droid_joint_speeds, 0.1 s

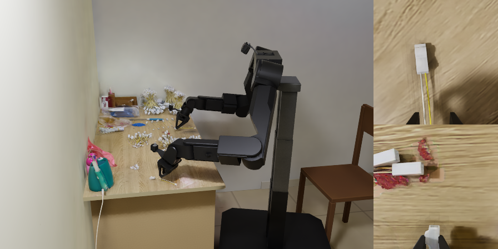R joints -16 27 17 -88 -33 -1 68, 475 -262 28, 46 16 -87, 24 -97 -5, 9. L joints 13 -47 -20 86 51 -12 -57, 434 357 38, 43 -24 -87, -38 -92 7, 22. Camera 123 1777 798, 13 -93 -34, -99 -14 0

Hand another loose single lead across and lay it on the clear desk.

[-0.16, -0.16, -0.10, -0.04, -0.10, -0.06, -0.04, 1.00, 0.11, 0.26, 0.05, 0.10, 0.14, 0.12, -0.01, 0.67]
